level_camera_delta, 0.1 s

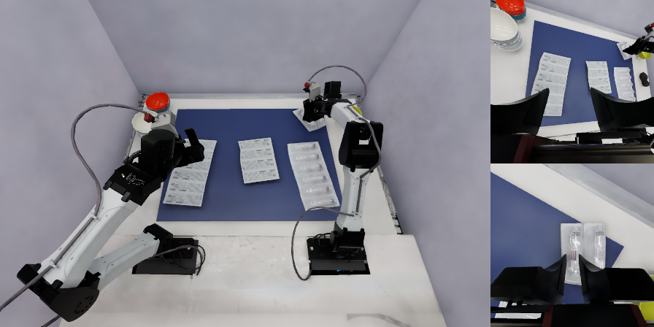R 289 811 703, -34 71 61, 87 0 49, 27. L -187 597 380, 10 51 85, 96 -26 5, 90. Camera 851, 0 88 48, 100 0 0

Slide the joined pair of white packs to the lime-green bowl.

R534505486492501496499 L500500500
